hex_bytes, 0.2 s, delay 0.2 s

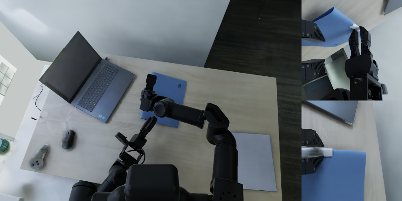R -39 1171 510, -5 84 54, 97 17 -17, 19. L -11 1128 333, 52 15 84, 45 -88 -12, 39. Camera 1228, -2 93 37, 100 2 0

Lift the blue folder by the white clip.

92C7DC74595D8198BDFFF7BA7F186082B7D48ACA3C
